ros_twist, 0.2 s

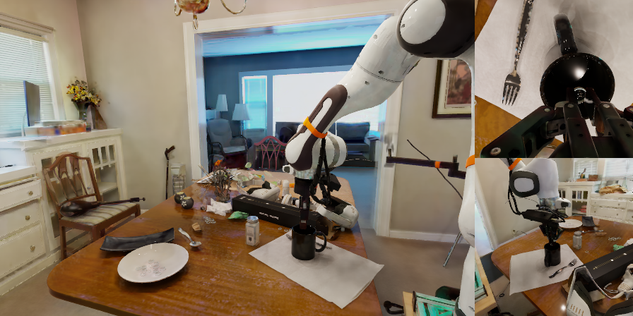R 409 -290 117, 1 1 -100, -25 97 1, 15. Camera 210 561 519, 46 -87 -19, -88 -47 -1

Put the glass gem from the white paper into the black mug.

twist: {linear: {x: 0.005, y: 0.007, z: -0.054}, angular: {x: 0.00, y: 0.00, z: 0.01}}
gripper: {position: 0.000}
